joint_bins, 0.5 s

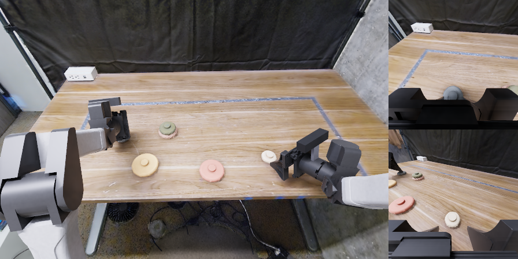R joints -13 99 34 37 -37 -21, 402 -252 43, 82 43 -38, 48 -88 3, 74. L joints 7 123 78 11 0 0, 551 319 39, 82 10 -56, 13 -99 0, 47. Camera 15 49 626, 68 -2 -73, -4 -100 -1

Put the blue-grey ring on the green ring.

128 128 128 128 128 128 255 129 134 130 128 129 126 164
